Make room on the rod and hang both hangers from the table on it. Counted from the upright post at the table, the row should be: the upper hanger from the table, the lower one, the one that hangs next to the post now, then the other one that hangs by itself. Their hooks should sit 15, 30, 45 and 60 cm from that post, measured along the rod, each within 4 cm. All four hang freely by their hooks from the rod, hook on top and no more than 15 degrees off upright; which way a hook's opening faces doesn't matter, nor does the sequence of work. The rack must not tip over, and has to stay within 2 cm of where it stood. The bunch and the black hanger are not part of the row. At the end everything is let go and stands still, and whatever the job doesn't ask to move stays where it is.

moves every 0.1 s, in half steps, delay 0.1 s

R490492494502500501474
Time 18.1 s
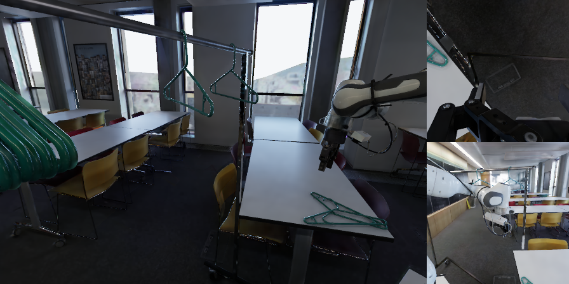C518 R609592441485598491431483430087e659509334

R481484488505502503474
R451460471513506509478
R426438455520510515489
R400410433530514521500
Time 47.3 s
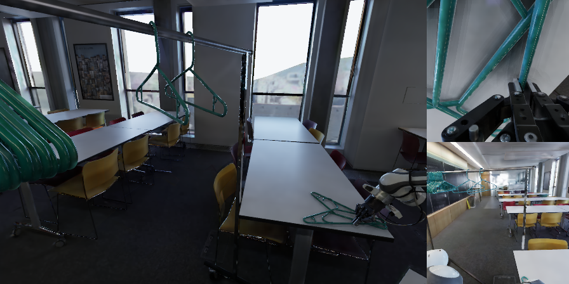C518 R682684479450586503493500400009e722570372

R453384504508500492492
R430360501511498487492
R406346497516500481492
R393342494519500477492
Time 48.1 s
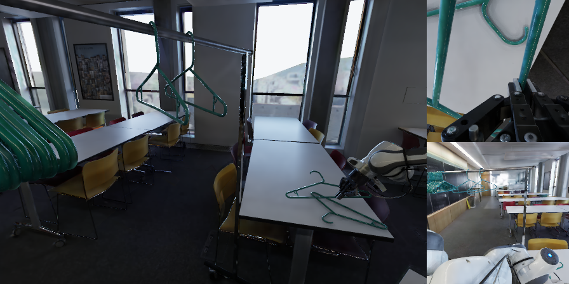C518 R654646485456588519491516402009e715548367

R405350485529506478492
R406350489530506480492
R407354491532508481492
R408354495534508481492
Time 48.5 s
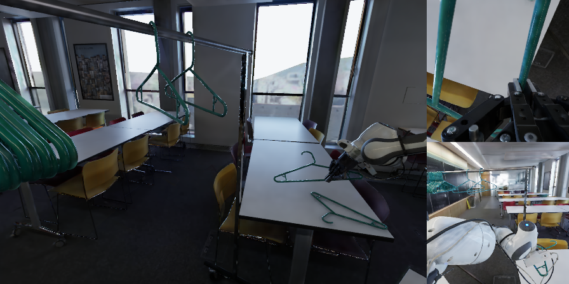C518 R637621485462586533489532406009e705533360

R406358497537508482492
R405360502537508482492
R404362504539508484492
R401362507540508486492
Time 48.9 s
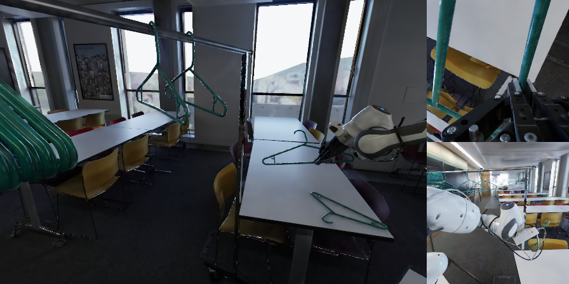C518 R620598485467580550488549413009e693522353

R399364509542508487492
R396366512545508489492
R395364519545508489492
R392362524547506490492
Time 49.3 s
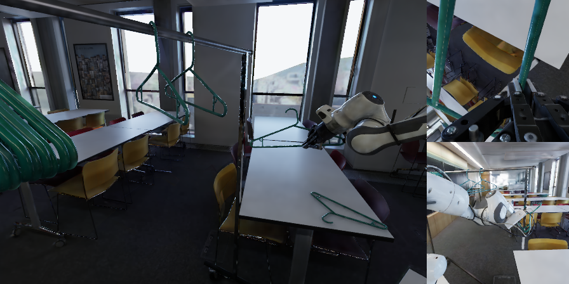C518 R602577484471569566488566426009e680514346

R388360529547506490492
R382358532549506491492
R377358536549504491492
R371358537552504493492
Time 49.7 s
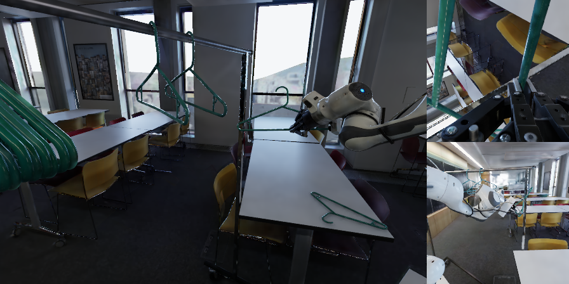C518 R585557484475553581490582443009e667511343

R367358538552502495492
R364358541554502494492
R362358542554502494492
R358356543555500496492
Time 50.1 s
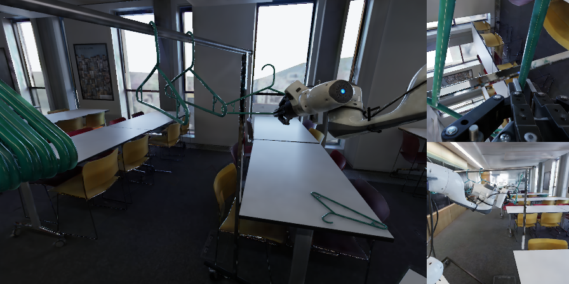C518 R565539486474532591493594465009e655510344

R370370540551500497492
R381382537547500498492
R409408532535500499492
R430426526527500499492
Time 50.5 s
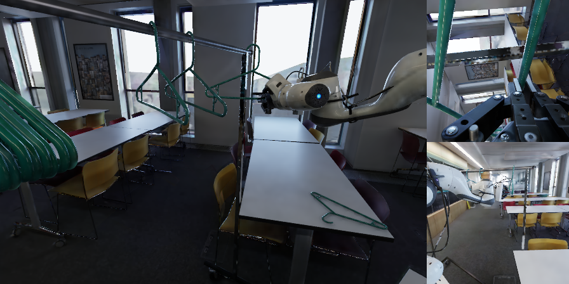C518 R547524488473511596495599487009e645510349

R458444523518502499492
R478456518513502501492
R489464513509504502492
R494468510509504502492
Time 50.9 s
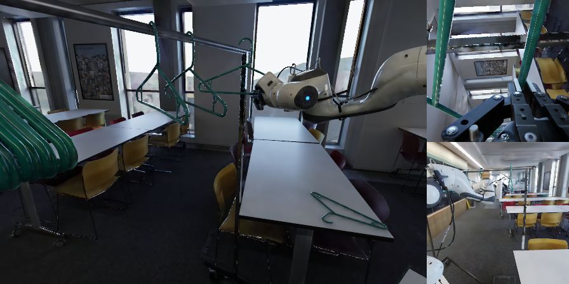C518 R541520490472505596496600494009e640511352

R496470507507504502492
R496472507506504500492
R495476505506502500492
R497486503
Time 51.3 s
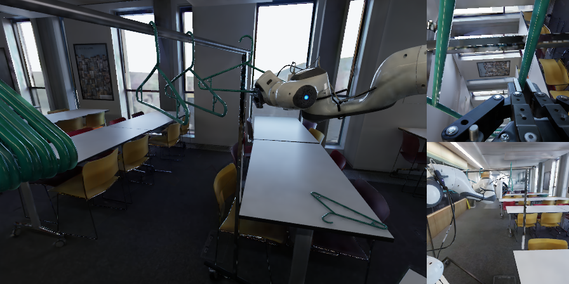C518 R541518491473503596495600496009e639512352

R499494502
hold
hold
hold
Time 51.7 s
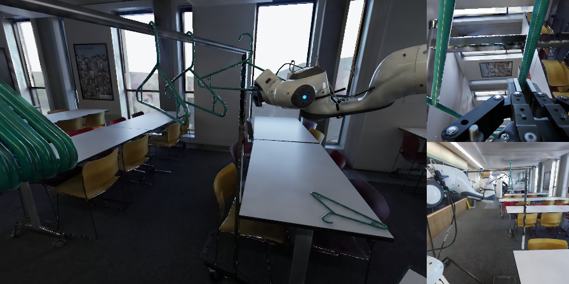C518 R540516491473501596495600498009e638512353

hold
R492500502
R483500504
R458500513
R437500520
R426506525
R422512526
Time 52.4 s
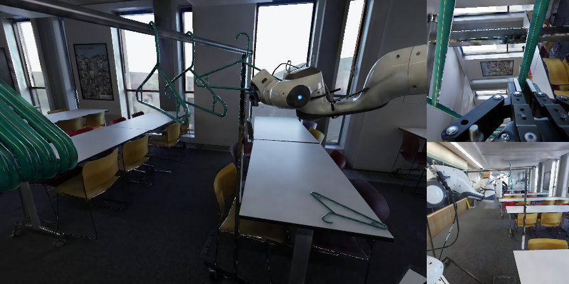C518 R535516492473500596494600498009e635513355

R438528522
R457538517
R476542512
R491538506
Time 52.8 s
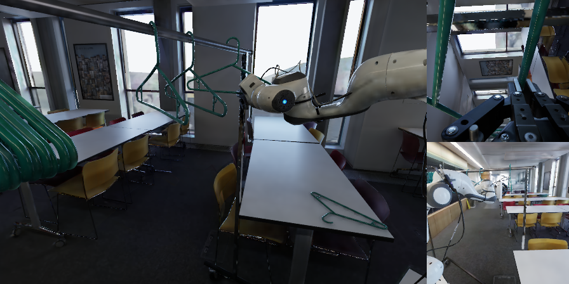C518 R527521495473501596495600497009e628516359

R498526500
R501518498
R503512495
R505508495
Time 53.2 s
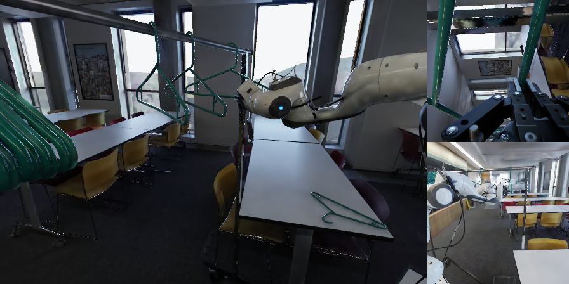C518 R525525496473501596495600498009e627517360

R504506493
R506506492
R506506492
R506506492
R504504493
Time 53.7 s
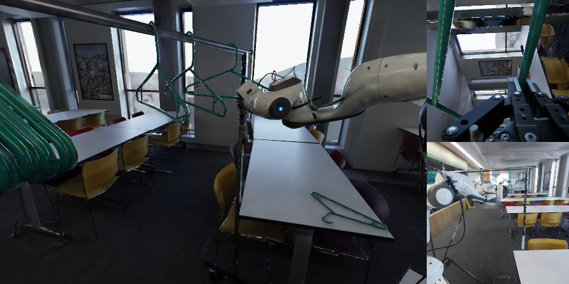C518 R525525496473501596495600498009e627517360

R504502493
R507502494
R507502494
R505500497
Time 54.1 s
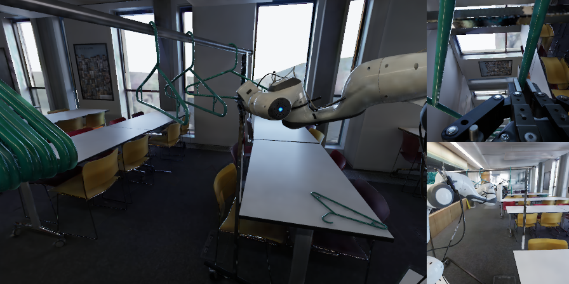C518 R525526496473501596495600498009e627517360

R503500497
hold
hold
hold
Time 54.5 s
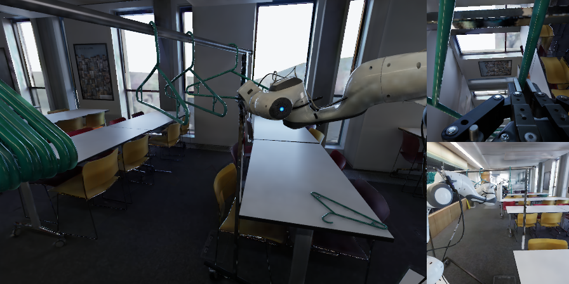C518 R526525495473501596495600497009e627516359

hold
R500502502498500500521
R500502500498500500521
R500502500498500500520
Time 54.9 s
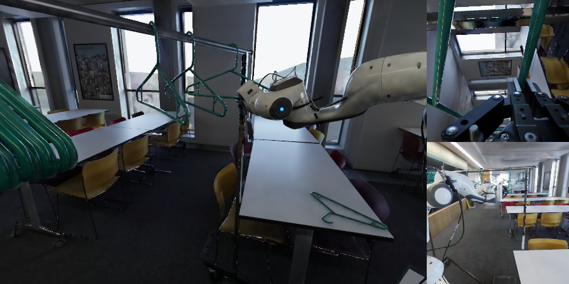C518 R526526495473501596495600497019e627516359

R500500498498500500510
R504498484
R507496471
R521500437496500501500
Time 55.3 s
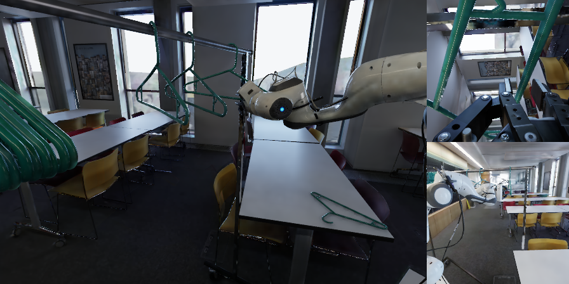C518 R526526495473502596495600497030e628516358

R534502409494500501500
R562518387485498504510
R585532375475498506510
R621554386464498511507
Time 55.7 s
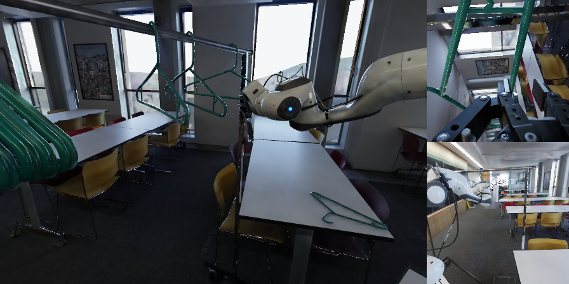C518 R529527484472505596493599492036e636513352

R645570399456498513500
R660586417453498516500
R669594434451498519500
R671598452454500520500
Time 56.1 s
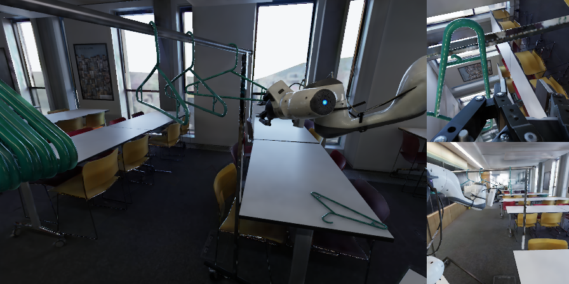C518 R548537472471523593484594471040e654509342

R670600462456502522500
R665598476458504523500
R661596483460506523500
R658594495462506522500
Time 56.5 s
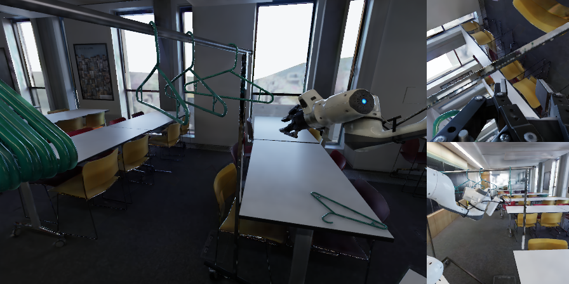C518 R577555469470544585471580448040e671511334

R655592501467508523500
R653590508469508523500
R652590513471508522500
R647588518472508522500
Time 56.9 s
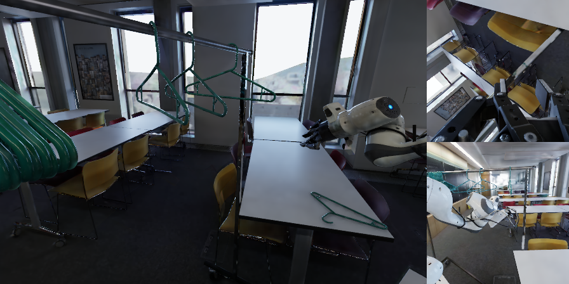C518 R598570470470555578460567437040e681514332

R642586521474508521500
R638584524477508522500
R637582527479508522500
R638580531481508521500
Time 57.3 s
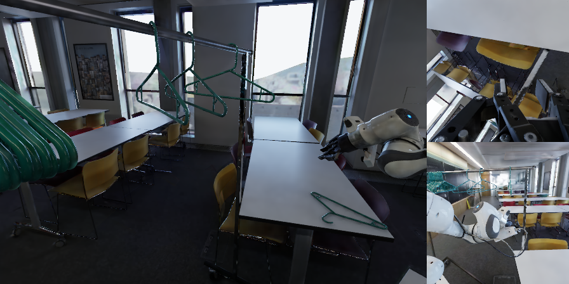C518 R621587472468564570449551431040e692519333

R639580534483510521500
R642582538483510521500
R645586541482510519500
R650586546484512519500
